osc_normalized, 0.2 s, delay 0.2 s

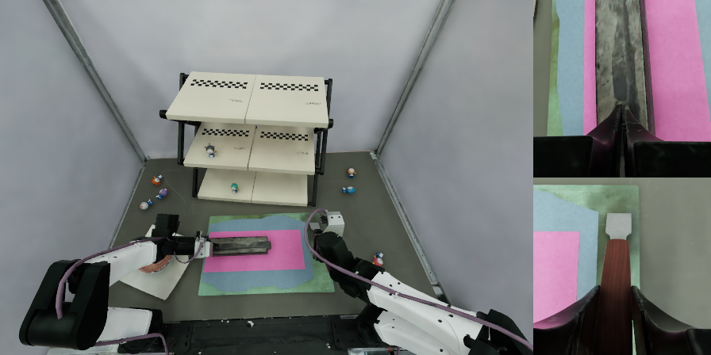R 248 -203 71, 84 1 -54, 1 -100 -2, 31. L 255 157 45, 18 -86 -48, -92 2 -39, 0. Camera -88 -24 811, 65 0 -76, -2 -100 -1

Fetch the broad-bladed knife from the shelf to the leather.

[-0.010, 0.005, -0.026, -0.006, 0.040, 0.005, 0.41, 0.000, 0.000, 0.000, 0.000, 0.000, 0.000, 1.00]
